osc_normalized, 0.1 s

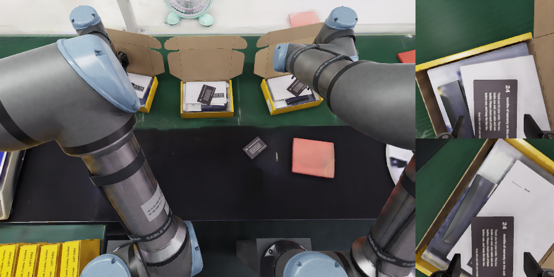R 641 -364 75, 0 0 -100, 68 74 0, 71. L 649 337 71, -1 0 -100, 89 -46 -1, 67. Camera 105 10 903, 35 -1 -94, -1 -100 1

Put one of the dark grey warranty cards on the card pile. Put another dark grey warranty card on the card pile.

[0.000, 0.001, -0.009, 0.000, 0.000, 0.000, -0.60, -0.002, -0.001, -0.007, 0.000, 0.000, 0.000, -0.51]
